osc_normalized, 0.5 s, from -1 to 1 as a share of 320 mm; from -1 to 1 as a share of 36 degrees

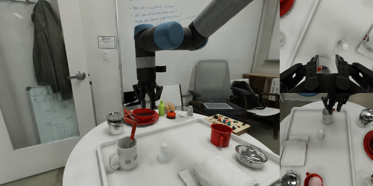R 673 158 224, -3 -2 -100, -92 -38 4, 37. Camera 223 434 414, 85 -46 -25, -48 -88 -3

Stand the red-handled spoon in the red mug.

[0.007, 0.107, -0.016, 0.017, -0.035, 0.050, 0.13]
